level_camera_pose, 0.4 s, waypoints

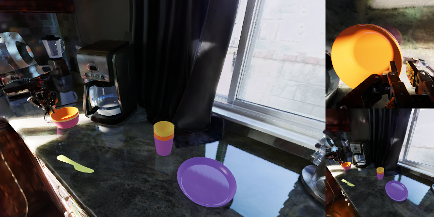R -527 405 719, 22 98 0, -97 21 -8, 21. Camera 480, 0 47 88, 100 -1 0
R368601430522598500403521492021

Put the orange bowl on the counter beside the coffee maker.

R368602430521598502403521492022
